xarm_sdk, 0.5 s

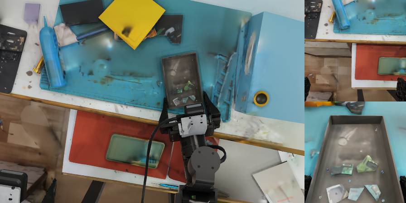R 440 -61 62, 80 30 -52, 36 -93 0, 93. L 276 202 307, 48 2 -87, 3 -100 -1, 94. Camera 537 23 852, -15 -1 -99, 20 -98 -2
right.set_servo_cartesian([440.1, -60.8, 61.8, 179.6, -58.8, 21.4])
right.set_gripper_position(841)
left.set_servo_cartesian([275.6, 202.1, 307.4, -179.3, -29.0, 1.1])
left.set_gripper_position(850)

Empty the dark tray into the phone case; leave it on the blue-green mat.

right.set_servo_cartesian([439.3, -60.2, 63.6, 179.8, -59.4, 21.4])
right.set_gripper_position(629)
left.set_servo_cartesian([275.5, 202.0, 307.6, -179.3, -29.0, 1.1])
